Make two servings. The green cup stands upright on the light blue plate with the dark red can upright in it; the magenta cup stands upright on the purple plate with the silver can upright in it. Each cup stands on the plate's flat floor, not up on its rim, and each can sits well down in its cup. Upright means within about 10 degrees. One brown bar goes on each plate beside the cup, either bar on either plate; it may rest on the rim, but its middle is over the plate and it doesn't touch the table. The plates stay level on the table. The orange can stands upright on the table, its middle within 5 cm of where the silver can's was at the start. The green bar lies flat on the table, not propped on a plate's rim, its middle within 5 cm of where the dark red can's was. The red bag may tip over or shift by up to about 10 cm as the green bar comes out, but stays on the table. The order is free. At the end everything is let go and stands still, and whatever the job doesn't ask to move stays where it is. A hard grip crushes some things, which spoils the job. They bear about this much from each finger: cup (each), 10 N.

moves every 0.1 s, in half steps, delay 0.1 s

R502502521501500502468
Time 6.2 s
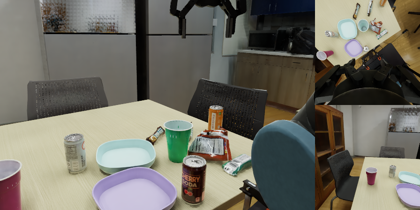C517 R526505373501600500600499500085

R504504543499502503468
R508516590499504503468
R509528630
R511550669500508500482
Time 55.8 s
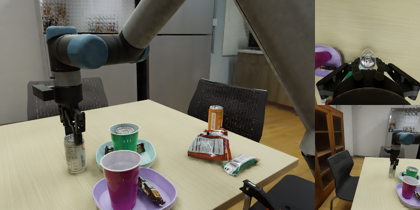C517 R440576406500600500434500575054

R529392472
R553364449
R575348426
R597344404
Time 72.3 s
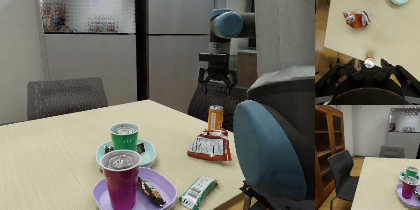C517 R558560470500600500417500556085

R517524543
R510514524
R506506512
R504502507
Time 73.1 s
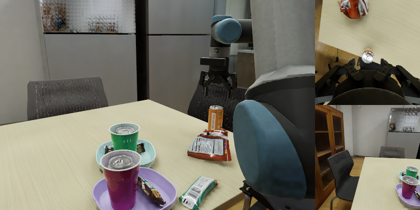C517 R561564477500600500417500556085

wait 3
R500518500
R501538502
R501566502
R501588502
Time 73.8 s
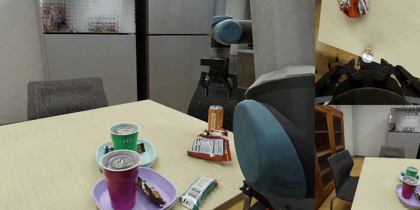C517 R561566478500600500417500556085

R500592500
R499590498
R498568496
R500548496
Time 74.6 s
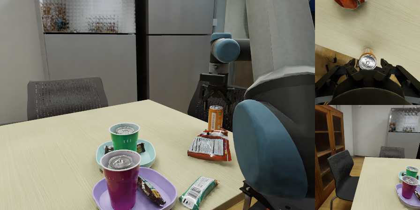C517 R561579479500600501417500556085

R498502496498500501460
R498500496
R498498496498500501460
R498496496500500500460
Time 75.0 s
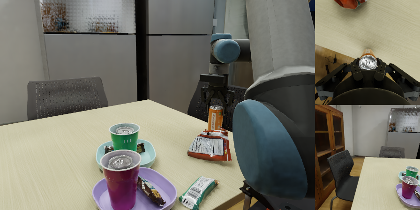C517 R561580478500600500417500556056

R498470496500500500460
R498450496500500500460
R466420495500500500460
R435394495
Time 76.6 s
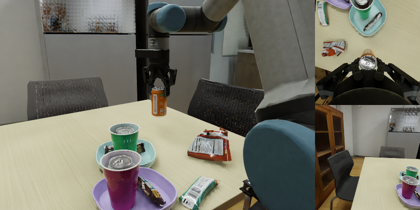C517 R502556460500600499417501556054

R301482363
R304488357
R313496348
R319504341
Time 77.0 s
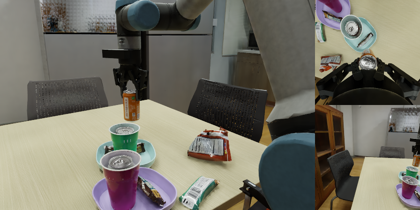C517 R475555443501600499417501556054

R330518333
R338530326
R360550333
R378564342
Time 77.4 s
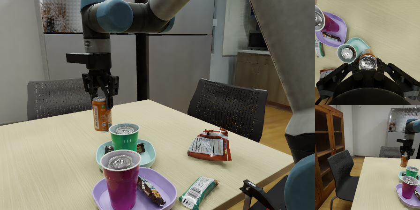C517 R455557423500600500417501556054

R409570378
R437572411
R462554443
R479534468
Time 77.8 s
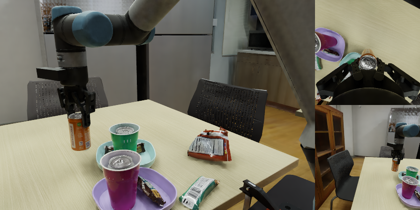C517 R443565408500600500417500556054

R489518483
R493506490
R496502496
R496500497
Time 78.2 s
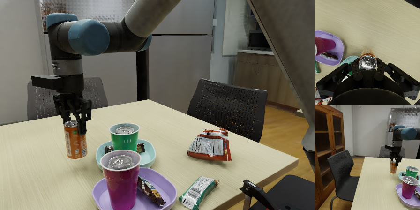C517 R441568405500600500417500556054

R496498497
hold
hold
hold
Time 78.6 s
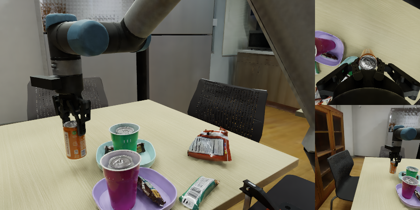C517 R441569405500600500417500556054

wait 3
R501512502
R499528503
R499544503
R500556500
R500558500
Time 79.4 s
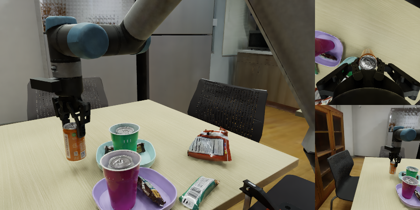C517 R440571405500600500417500556054

R502556499
R502542499
R502530499
R502520499500500500518
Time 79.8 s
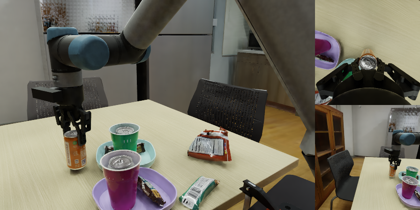C517 R440576405500600500417500556054

R502514499500500500518
R502510499500500500518
R502504499500500500518
R502502499500500500514
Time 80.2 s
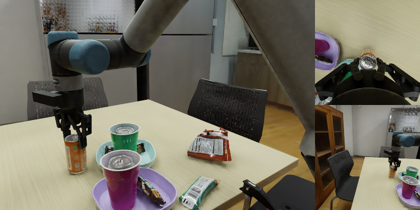C517 R441579405500600500417500556065

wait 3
R500478500
R500458500
R499418503
R499380503
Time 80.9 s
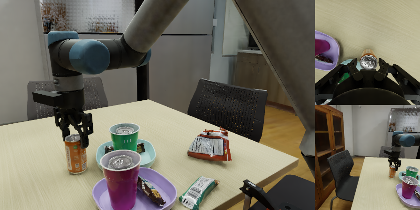C517 R441578404500600500417500556072

R497352504500500500513
R497334504500500500513
R497350504501500502513
R499370503501500502513
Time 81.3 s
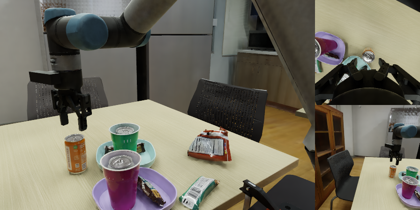C517 R441565404501600500417501556072

R499408503
R499438503
R499462503
R499476503
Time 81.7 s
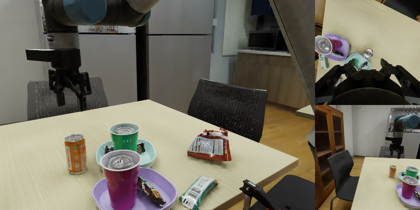C517 R441552404501600500417501556085

R497484504
R497486504
R497490504
R498492501
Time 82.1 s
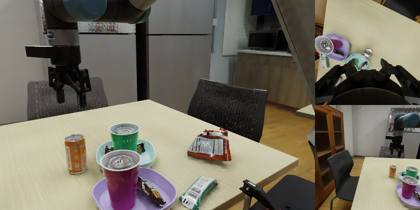C517 R441550405500600500417500556085

R498496501
hold
hold
hold
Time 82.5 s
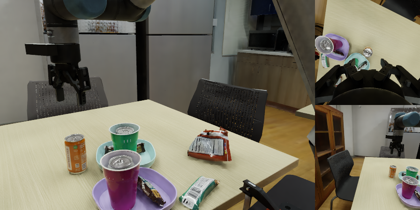C517 R441549405500600500417500556085

hold
hold
hold
hold
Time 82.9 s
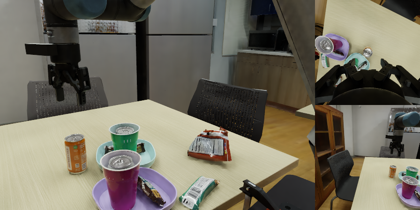C517 R441549405500600500417500556085

hold
hold
hold
hold
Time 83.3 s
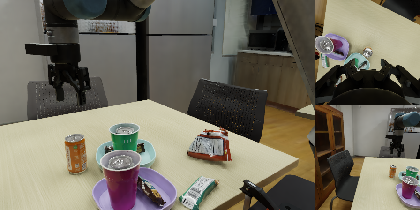C517 R441549405500600500417500556085

hold
hold
hold
hold
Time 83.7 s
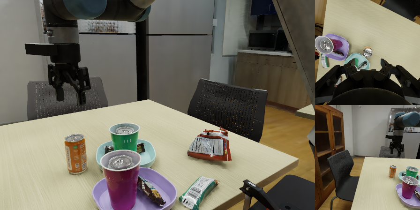C517 R440549405500600500417500556085

done
